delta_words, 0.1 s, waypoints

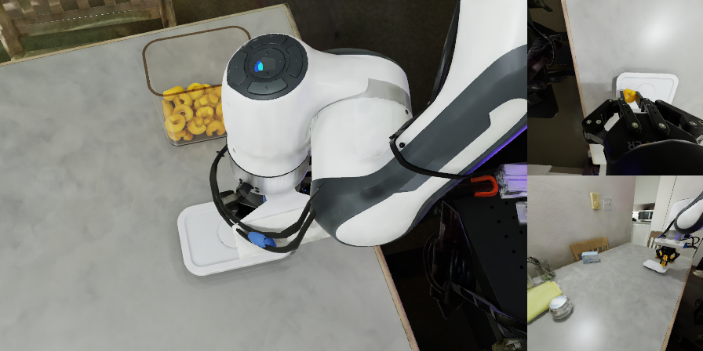R 10 743 305, 2 100 1, -97 2 -25, 31. Camera 819, 0 90 44, 100 0 0

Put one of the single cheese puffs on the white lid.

R left 4 down 16 near 2 cw 1 tipleft 1 close 1
